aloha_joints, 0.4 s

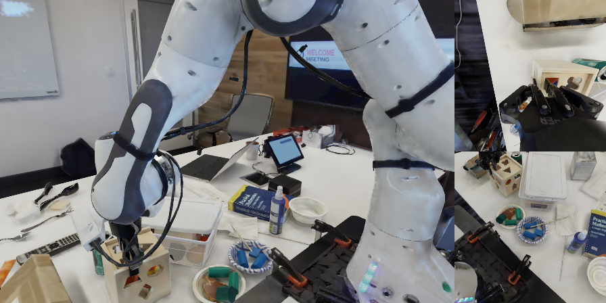R joints 55 41 -15 -119 21 156 119, 448 347 130, 0 -2 -100, 99 -10 0, 24. Camera -105 556 632, 69 -65 -33, -68 -74 3
[0.954, 0.713, -0.257, -2.069, 0.361, 2.721, 2.081, 0.28]

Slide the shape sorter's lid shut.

[0.926, 0.707, -0.230, -2.075, 0.358, 2.735, 2.029, 0.51]
